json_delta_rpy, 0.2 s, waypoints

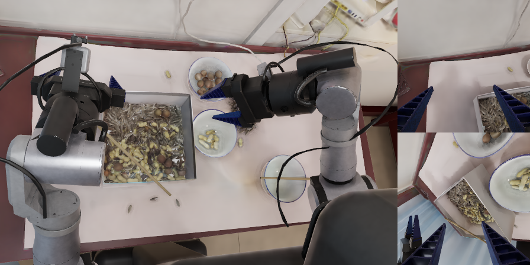R 371 -48 202, 17 58 -80, -56 -61 -56, 62. L 435 229 204, 79 -11 -61, -13 -99 1, 103. Camera 150 201 862, 22 -30 -93, -7 -95 29

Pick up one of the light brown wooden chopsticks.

{"right": {"position": {"x": -23.6, "y": 25.9, "z": -11.6}, "rotation": {"roll": -5.1, "pitch": 19.5, "yaw": -16.3}, "grip": 0.51}}
